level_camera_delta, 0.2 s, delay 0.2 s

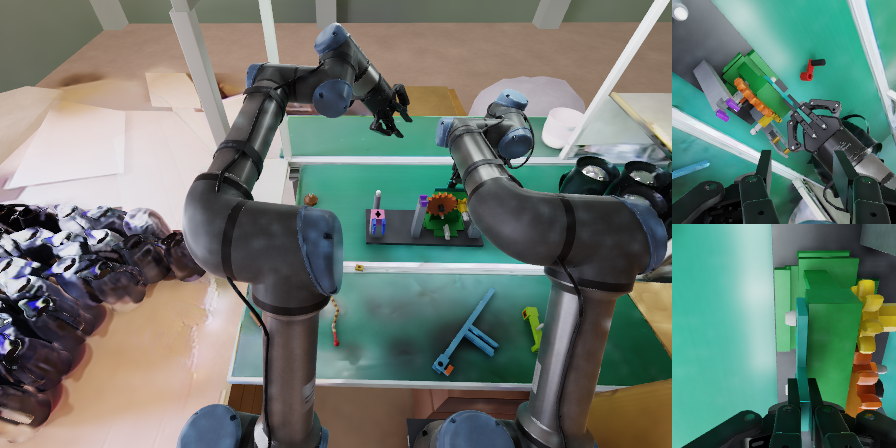R 374 752 811, -26 97 2, -4 0 -100, 7. L 177 521 788, 63 77 11, 51 -51 69, 44. Camera 914, -1 76 65, 100 1 0

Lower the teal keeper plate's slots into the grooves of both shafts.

R501506499500500500493 L500500500500500500499
